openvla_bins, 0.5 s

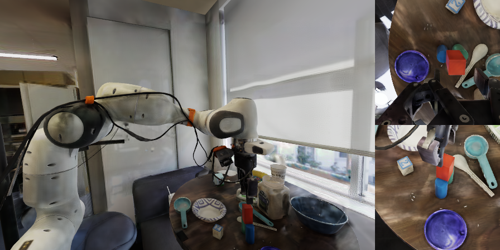R 211 256 539, 7 99 8, 5 -9 99, 54. Camera 471, -5 -99 -9

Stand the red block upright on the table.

128 129 128 127 128 127 155
